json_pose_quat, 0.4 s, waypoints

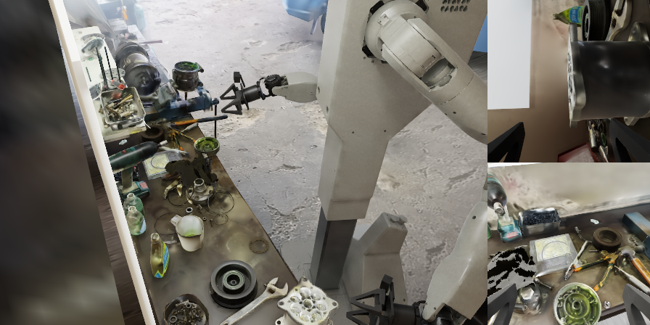R 455 -242 239, 94 2 -33, 2 -100 0, 89. L 156 577 118, 96 -28 -6, -6 1 -100, 72. Camera 474 1092 1059, -6 -76 -64, -100 7 0
{"right": {"position": [0.455, -0.242, 0.239], "rotation": [0.007, -0.816, -0.007, -0.578], "gripper": 0.089}, "left": {"position": [0.156, 0.577, 0.118], "rotation": [0.412, -0.438, 0.581, -0.549], "gripper": 0.072}}

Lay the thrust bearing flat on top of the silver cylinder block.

{"right": {"position": [0.455, -0.243, 0.239]}, "left": {"position": [0.191, 0.504, 0.131], "rotation": [0.316, -0.565, 0.633, -0.425], "gripper": 0.082}}
